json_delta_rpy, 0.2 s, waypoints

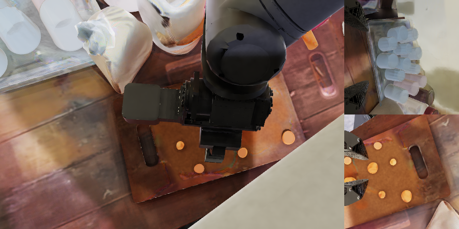R 255 -57 46, -1 0 -100, 91 -42 0, 38. L 370 333 184, 78 -23 -59, -26 -96 2, 92. Camera 162 49 835, 19 -7 -98, -35 -94 0

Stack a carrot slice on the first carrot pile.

{"right": {"position": {"x": -1.7, "y": 6.7, "z": -5.2}, "rotation": {"roll": 0.6, "pitch": -0.4, "yaw": -0.3}}}
